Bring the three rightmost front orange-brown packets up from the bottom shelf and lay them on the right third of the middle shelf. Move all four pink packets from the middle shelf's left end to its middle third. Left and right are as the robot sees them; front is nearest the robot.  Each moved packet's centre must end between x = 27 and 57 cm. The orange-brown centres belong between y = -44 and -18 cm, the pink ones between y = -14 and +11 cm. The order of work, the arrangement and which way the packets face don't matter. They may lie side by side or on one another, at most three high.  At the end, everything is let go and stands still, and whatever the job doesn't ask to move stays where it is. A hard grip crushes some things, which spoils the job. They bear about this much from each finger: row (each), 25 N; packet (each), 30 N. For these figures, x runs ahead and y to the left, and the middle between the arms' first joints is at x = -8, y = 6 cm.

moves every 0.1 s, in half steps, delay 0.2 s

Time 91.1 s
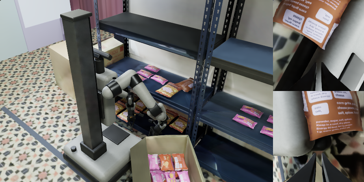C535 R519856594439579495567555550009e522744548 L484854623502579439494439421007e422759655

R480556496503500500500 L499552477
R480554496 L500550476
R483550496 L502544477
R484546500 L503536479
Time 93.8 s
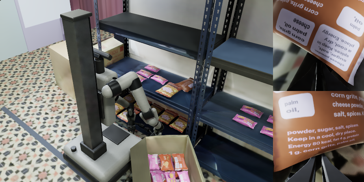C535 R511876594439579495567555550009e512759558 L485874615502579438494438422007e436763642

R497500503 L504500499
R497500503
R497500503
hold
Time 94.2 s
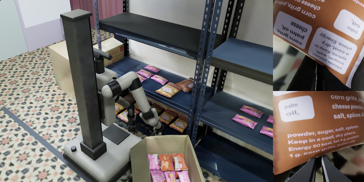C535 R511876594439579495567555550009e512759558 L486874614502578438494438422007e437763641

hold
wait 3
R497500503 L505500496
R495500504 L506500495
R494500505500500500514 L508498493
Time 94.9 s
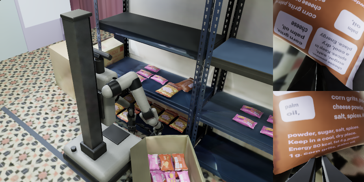C535 R511876594439579495567555550009e512759558 L486874614502579438494439421007e437763641

R492498507 L508498493
R494496508501500502495 L509496495
R497492508501500502489 L510492496
R501484513501500502494 L514482501
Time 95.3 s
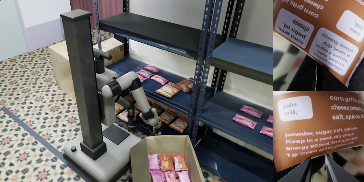C535 R511877595440580495567554550020e512759558 L485875614501579439495439421007e438763641

R506478516 L519474507
R508474522 L522470510
R511470525 L523468511
R507474520 L518474508
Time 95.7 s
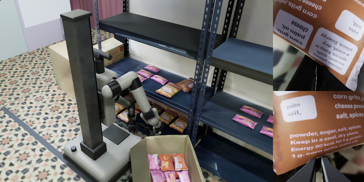C535 R511874595440580495568554550008e513758557 L486872615501579438496438421007e437762642

R503478519 L517478507
R499486514 L510486502
R495492510 L506492498
R492496507 L503494495
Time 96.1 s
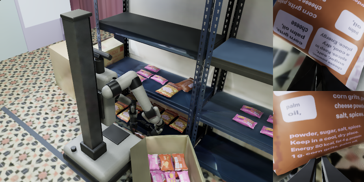C535 R514870598441580495568553550008e516755556 L489868618502579439495439421007e436761644

R494496508 L503494495
R495496507 L505496493
R495496507 L506496495
R495498507 L506496495
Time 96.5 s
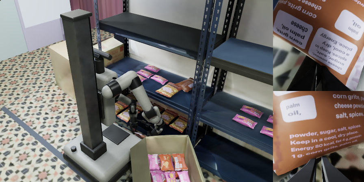C535 R514870598440580495568553550008e516755556 L489868618502579439495439421007e436761645

R495498507 L506496495
R494484505498500504500 L505482493496500501500
R491470505497500505500 L503468492494500502500
R491460502497500505500 L506458492493500501500
R493458504498500507500 L506456492493500501500
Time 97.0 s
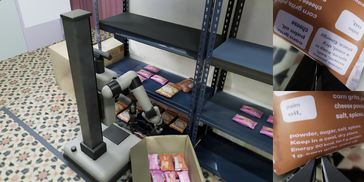C535 R513869598439579494567555549008e516755556 L489867618501579438496438421007e436761645

R490460501 L505458490
R489460499 L502460490496500501500
R486462496 L497460487
R487464498 L499460487499500496500
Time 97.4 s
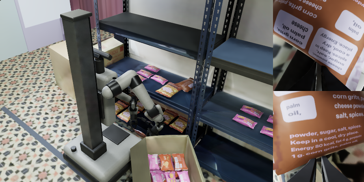C535 R513861597437577492566558547008e519750552 L489859617500577436497436423007e432760648

R488464495505500496500 L498460483502500493500
R485462495507498496500 L493460480502500493500
R482462492509498495500 L489462475503500492500
R483464493512500492500 L488464474505500490500
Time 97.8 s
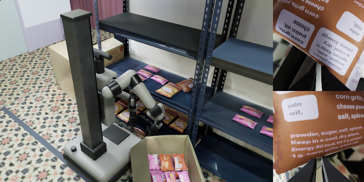C535 R511854595438578493566558547008e522744547 L488852616500578437497437422007e426761651

R482464492515500490500 L486464472506500489500
R482464492515500490500 L486466469508500488500
R482466495518500490500 L489468472511500485500
R485470498521498487500 L490472477511500485500
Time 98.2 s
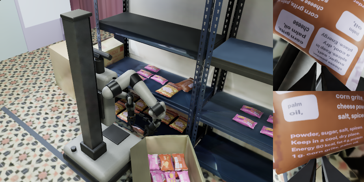C535 R509846592444582498570549552008e524734539 L485844612505582444492444418007e415763651

R488476505521498487500 L495480486514500485500
R489484509521498487500e502470487 L498488491514500485500
R497494518522498486500 L507498499515500484500
R507498529524498487500 L515506511517500483500
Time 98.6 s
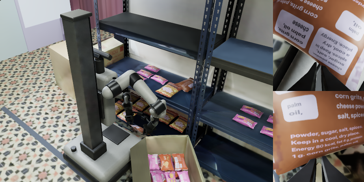C535 R508842590453588508575535557008e525727533 L483840611514587453487455412007e407765650

R517506541524498487500 L524512519517500483500
R517514541521498487500 L525518523515500484500
R520520544522498486500 L528524526515500484500
R518520545522498486500 L528526526515502484500
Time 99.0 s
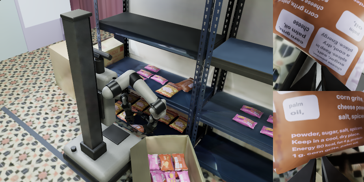C535 R511843593462591518577520560008e525726533 L486842614523590464483467407007e404765649

R517522541521498487500 L527526522515502484500
R517524538521498487500 L527526519515502484500
R515522535519500489500 L523524514514502485500
R511520530516500491500 L519522513512502489500
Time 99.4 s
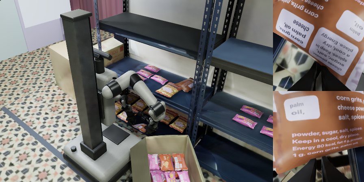C535 R516847599470591528578507562008e524730534 L491846620532591473480479404007e405765650

R509518529515498490500 L518520508512502489500
R512518529516498488500 L519520510511502488500
R509520529516498491500 L517522507511502488500
R507520526516498491500 L515522505511502488500e500514479
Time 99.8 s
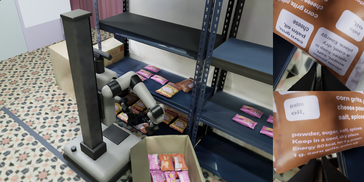C535 R519852604477590537578494562008e522736535 L495851624539590482478490403007e406766649

R503510519510498494500 L510514499506500492500e497512481
R500508516509500495500 L509512498503500495500
R506508519510500494500 L513512502505502493500
R503510519512498495500 L514510504506502492500
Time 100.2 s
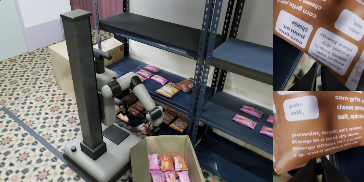C535 R522856607483588544577484561008e520741536 L497856627545588488478499403007e406768646

R498506515510498496500 L510508502506500495500
R499506514509498495500 L511506501506500495500
R502506517509498495500 L513508502505500493500
R499508517510498496500 L512508505506500492500
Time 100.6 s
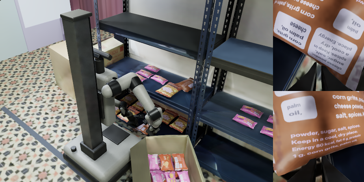C535 R524858609487587548577479560008e519743537 L498858628548587491477503403007e406768645

R496506514509498498500 L510506502505500493500e497510484
R494502508 L506502498e495510486
R495500507 L505498490
R497498508 L509494495
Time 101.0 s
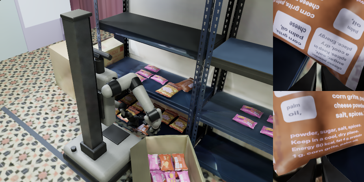C535 R525859610489586551576475559008e518746537 L499860629551586495478507403007e407769643

R495498507 L508496493
R495498507 L508496493
R495498507 L506496495
R495498507 L506496495
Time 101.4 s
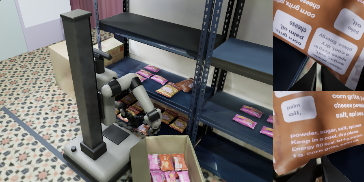C535 R525859610489585551576475559008e518746538 L499860629551586495478508403007e406770642

R495498507 L506496495
R498498510 L510496496
R501500513 L510498499
R501500513 L511500501
R499498514 L510500502
R501496507 L501500504
R506496500 L495498507
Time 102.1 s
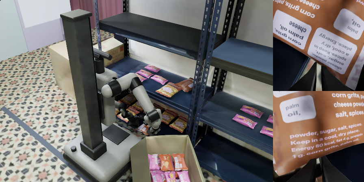C535 R526860611490585551577474559008e518746538 L500860630551586495478507403007e407770642

R512496495 L486500512
R519500486 L480500517
R517476474499500493522 L466486522
R514454464494500487522 L452472521
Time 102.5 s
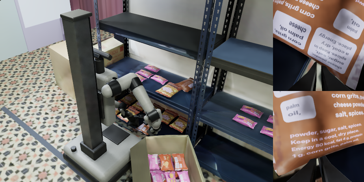C535 R526859612488584553576474559008e518746538 L500860630552585494478507403007e405769643

R498446467492500478540 L425464533504502505500
R498444480492502467540 L408464543505500506500
R477458498493502461540 L387468565507498508500e401448539
R464474510490500458531 L375470575507498508500e397436537
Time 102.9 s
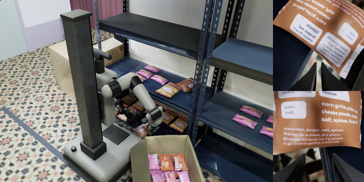C535 R523851608495586550574470560050e520740534 L494850632555583491476505403007e396765649

R457480524490500458518 L366472572502500509500
R448480532491502460506 L365472570502500509500
R460482530495502464500 L381470567504500507500
R464484526496500471500 L392470568505498506500
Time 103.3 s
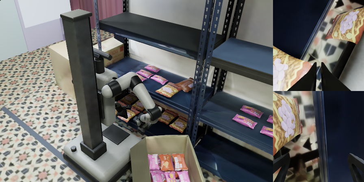C535 R515847609516589543566458563088e519740534 L475843641554584492476506403007e380754655

R485492510498500483500 L417480554504498505500
R504496505501500492500 L436488543504500505500
R516498497500500494500 L464496526
R519498494499500493500 L483498514
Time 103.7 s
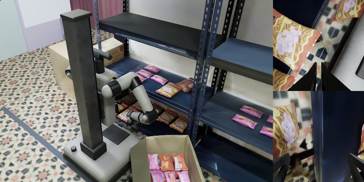C535 R505844615532586540558449564089e515749540 L455836651552585493477506403007e368736661

R519500494499500493500 L489502509
R519500494 L491502511
R512500495 L491504511
R510500496 L489504509
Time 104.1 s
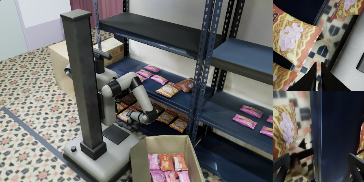C535 R505844615533586540557448563089e515749540 L454835653553585493476506403007e367734662

R507500496 L491502511
R504500499 L494502508
L497502505
hold
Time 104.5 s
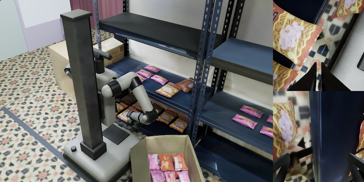C535 R506844615534585540557448564089e515749540 L453835653552585493476506403007e367733662

hold
hold
R506504495493502514460
R511508488488504526460
R521510479480508544460 L515510481488500511500
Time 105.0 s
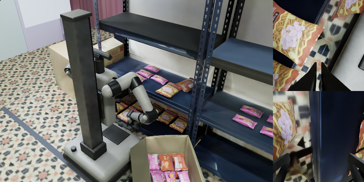C535 R507844614533586539557449564082e516748540 L453835654552585493476507403007e367733662

R520512477475510556460 L531518465477500520500
R524516473473510561471 L571528441464500529500
R525522468473510563487 L588538428455500537500
R520530459470510566500 L603546415451498538500
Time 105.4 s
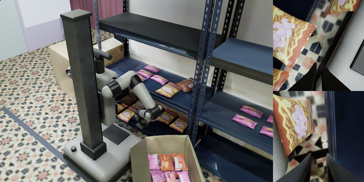C535 R511847610505597524573480565016e521741539 L455839649541590483477492403007e372739662

R518532460470510563500 L606548412451498535500
R509534468475508559500 L598550417457500533500
R497532481479508558500 L593546424463500527500
R491524489484506546500e491538550 L575534445475502520500
